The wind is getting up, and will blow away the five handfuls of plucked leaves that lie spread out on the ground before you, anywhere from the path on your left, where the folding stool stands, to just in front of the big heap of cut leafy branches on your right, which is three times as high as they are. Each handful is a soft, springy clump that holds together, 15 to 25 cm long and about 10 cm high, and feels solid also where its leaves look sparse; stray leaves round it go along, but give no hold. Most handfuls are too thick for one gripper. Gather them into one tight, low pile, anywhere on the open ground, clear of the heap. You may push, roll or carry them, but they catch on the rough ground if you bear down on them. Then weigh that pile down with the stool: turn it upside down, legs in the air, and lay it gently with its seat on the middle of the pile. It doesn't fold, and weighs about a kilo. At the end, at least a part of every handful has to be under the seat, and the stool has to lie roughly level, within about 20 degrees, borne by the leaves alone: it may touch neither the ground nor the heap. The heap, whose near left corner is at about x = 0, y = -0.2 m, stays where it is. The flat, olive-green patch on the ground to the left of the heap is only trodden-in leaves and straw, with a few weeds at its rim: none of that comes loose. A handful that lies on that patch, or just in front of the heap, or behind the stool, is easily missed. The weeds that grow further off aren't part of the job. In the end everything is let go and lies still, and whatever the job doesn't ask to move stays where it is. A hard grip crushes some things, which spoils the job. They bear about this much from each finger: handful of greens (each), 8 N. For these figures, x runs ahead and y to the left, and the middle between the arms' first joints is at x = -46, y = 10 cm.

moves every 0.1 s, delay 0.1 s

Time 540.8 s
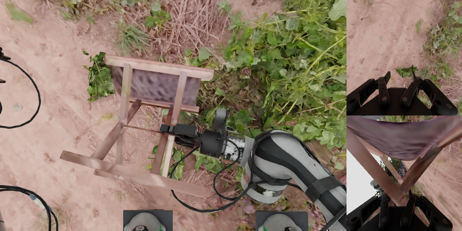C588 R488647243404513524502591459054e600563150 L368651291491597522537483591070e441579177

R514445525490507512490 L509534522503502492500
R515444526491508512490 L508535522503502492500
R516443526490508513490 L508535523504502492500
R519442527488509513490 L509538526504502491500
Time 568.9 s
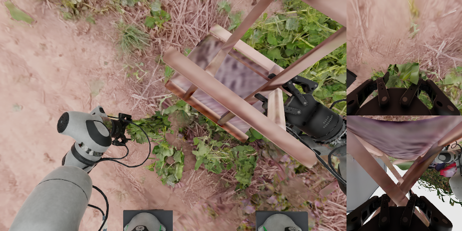C588 R551618272418500557443501418053e610560130 L448733237543589487522504598075e449579179

L510490500502503490500
L509494501502502493500
L509495502502501494500
L508495502502501495500
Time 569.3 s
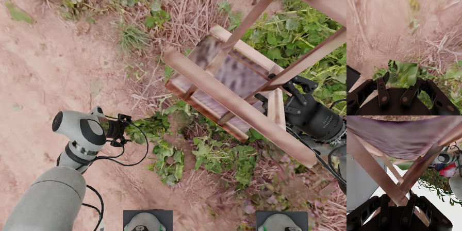C588 R551618272418500557443501418053e610560130 L449731236547587485525503597075e448579179

L507495503502500495500
L506496503502500495500
L504497503501499497500
L502498502
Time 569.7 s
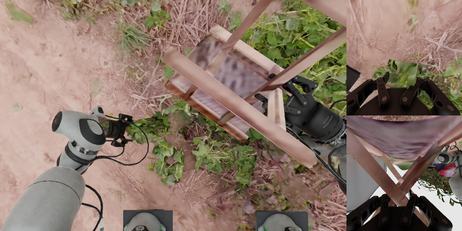C588 R551618272418500557443501418053e610560130 L451730236550585485526501597075e447579179

hold
hold
hold
hold
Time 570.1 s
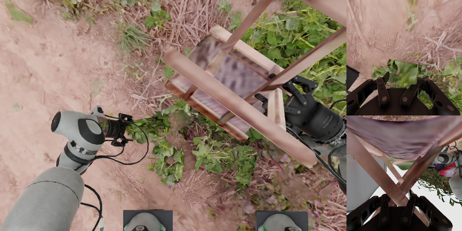C588 R551618272418500557443501418053e610560130 L451730237551585486525501597075e447579179

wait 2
L510498498501497503500
L520496497501494505500
L529494495501492508500
L535491492501490511500
L536487490502489512500
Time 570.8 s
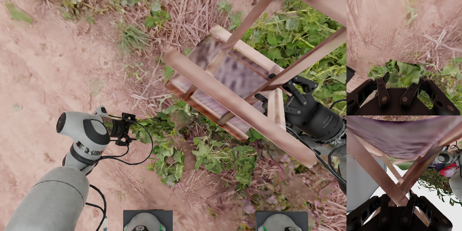C588 R551618272418500557443501418053e610560130 L456731238550586489521501598075e449578178

L535484488503489513500
L533485487502489514500
L532486486502489515500
L533488487502489515500
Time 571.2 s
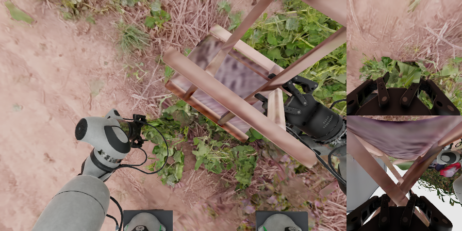C588 R551618272418500557443501418053e610560130 L468729237542590493512502599075e456574174

L534490487502489515500
L534492487502489515500
L533494488502490514500
L532496489502492513500
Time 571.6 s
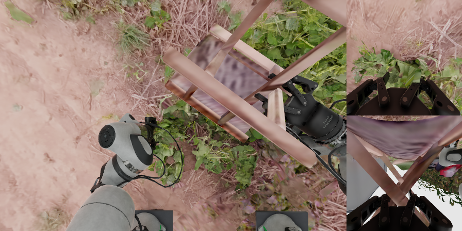C588 R551618272418500557443501418053e610560130 L480729235531595497501503600075e464571170

L530498489502495513500
L529500491502497512500
L529501493503498512500
L531505494503498511500
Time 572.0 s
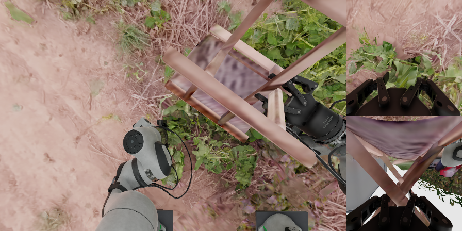C588 R551618272418500557443501418053e610560130 L491730232522598498495503600076e471571169

L532508496503498511500
L532510501504498510500
L530514505504499509500
L527519506504500508500
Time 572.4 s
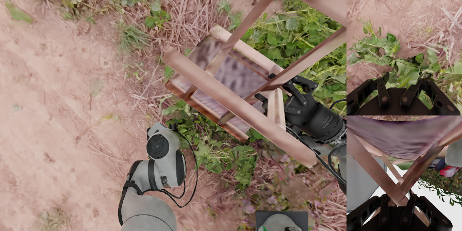C588 R551618272418500557443501418053e610560130 L502730228514599497493504600076e477571167

L525523507503501506500
L526526507503502505500
L529532503501503505500
L532538501501503505500
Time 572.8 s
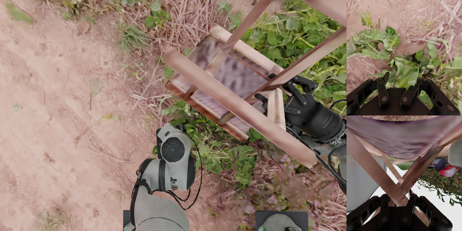C588 R551618272418500557443501418053e610560130 L510730229512599499494501600076e481571166

L532543500501502505500
L525545500500501505500
L521550497499501505500
L518553495498501504500
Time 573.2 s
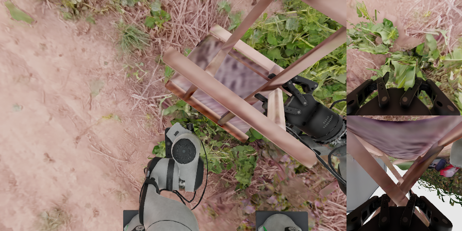C588 R551618272418500557443501418053e610560130 L518729230512599502497499600076e484572166

L517556493498500504500
L514556492498499504500
L513558491497499504500
L510559491497499504500
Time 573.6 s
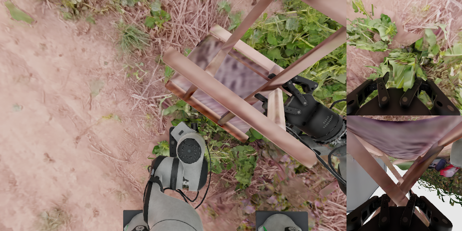C588 R551618272418500557443501418053e610560130 L522730229513599501499499600076e485573167

L506552497499500503500
L499544493497500503500
L500500500500500500500
L500500500
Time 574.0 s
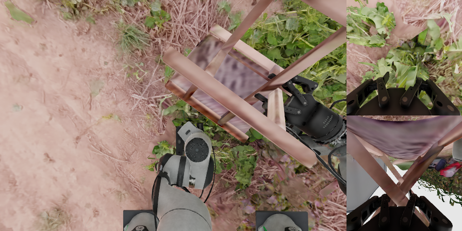C588 R551618272418500557443501418053e610560130 L528734231513599502500498600075e489576170

L493498499
L492498498
L492498498
L486488498499501499500
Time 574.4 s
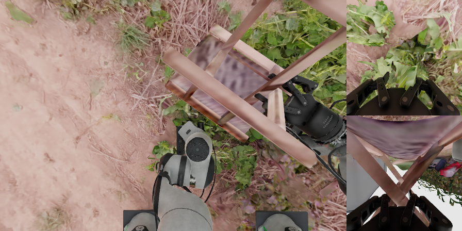C588 R551618272418500557443501418053e610560130 L529734231514599503500497600075e488576170

L479478499498502497500
L472469499498503496500
L469462499498504495500
L466460497499505493500
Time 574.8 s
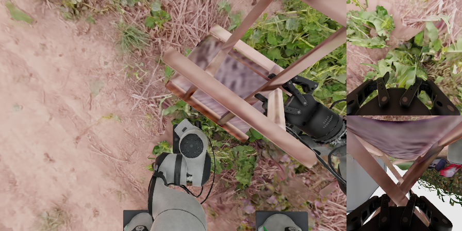C588 R551618272418500557443501418053e610560130 L524731232516599500501500600075e485574169

L465460496499507492500
L461463495499511489500
L456466496500513488500
L466475496501510491500
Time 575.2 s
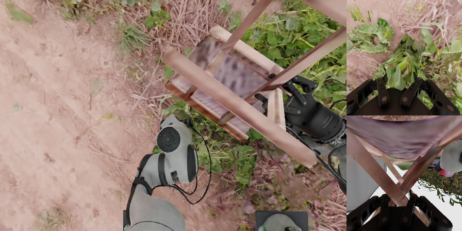C588 R551618272418500557443501418053e610560130 L515722233525597495509503600075e477570165

L466479498501511491500
L467482498500514490500
L467485498499519489500
L466486503498521489500
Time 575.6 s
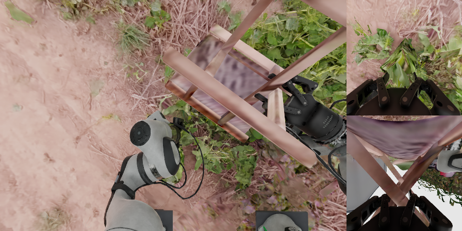C588 R551618272418500557443501418053e610560130 L505718233534593490522502598075e470568163

L469489506497523490500
L471494507497524491500
L473501508496526493500
L473507508496526493500
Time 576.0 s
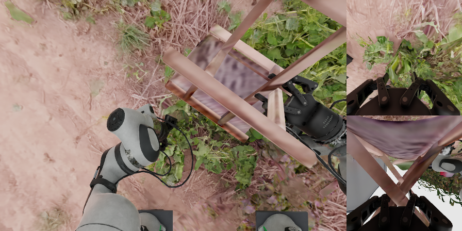C588 R551618272418500557443501418053e610560130 L497713234543588480542500591075e466569165

L476511508495527495500
L477513508495528497500
L483511506496521500500
L485510507496521500500
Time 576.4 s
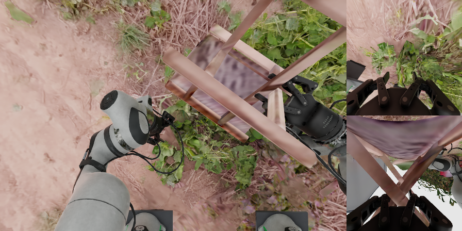C588 R551618272418500557443501418053e610560130 L492714236543583466563499577075e463573173

L485509505496522500500
L486506504497518501500
L486507505497519501500
L485508505497522501500
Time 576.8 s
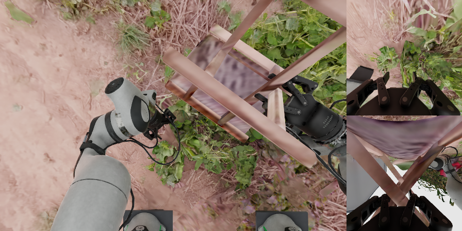C588 R551618272418500557443501418053e610560130 L490716237539581456576499565075e463578180

L487507504497519501500
L488508505497518501500
L488508505497518501500
L489507503498515502500
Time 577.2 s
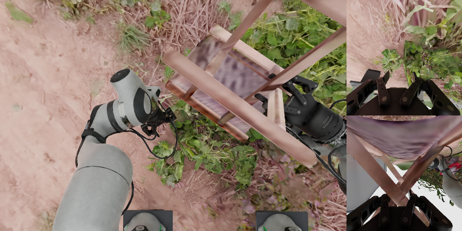C588 R551618272418500557443501418053e610560130 L488717238533579448586498552075e463582184

L490505503499510503500
L491504502499507504500
L491502500500505504500
L490501500500504504500
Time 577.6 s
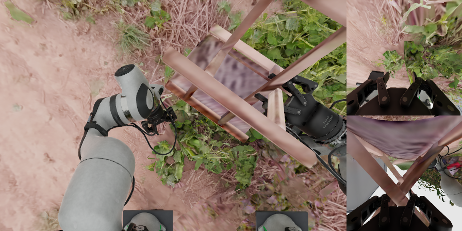C588 R551618272418500557443501418053e610560130 L488718239531578445589497546075e463585187

L490501499500504504500
L492501500500503503500
L496501500500502503500
hold
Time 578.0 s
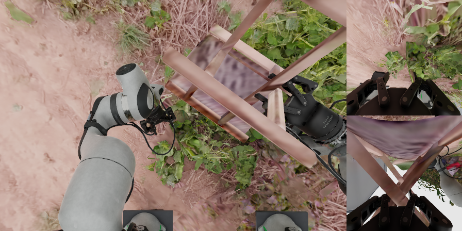C588 R551618272418500557443501418053e610560130 L486718239527578444591499542075e463585187

hold
hold
hold
hold
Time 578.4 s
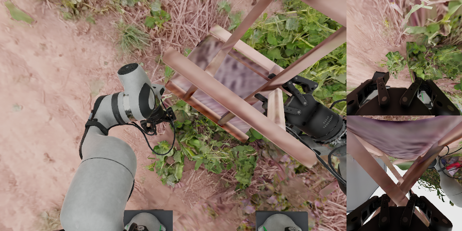C588 R551618272418500557443501418053e610560130 L486718239525579444591500541075e464585187

hold
hold
hold
hold
